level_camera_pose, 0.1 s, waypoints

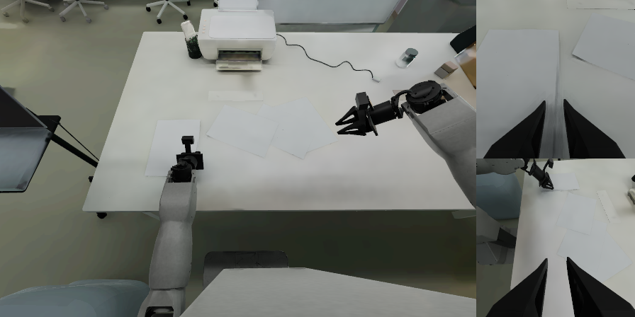R 347 531 382, -71 70 5, 7 1 100, 31. L -185 756 391, -2 71 71, 100 0 4, 31. Base. Head 0 63. Camera 786, 1 89 45, 100 -1 0
R587633346429570505507501600031 L454689348498571571600500504031 B500500500 E500500

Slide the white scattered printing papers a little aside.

R587633345429570505508501600032 L454687348497571571600500504032
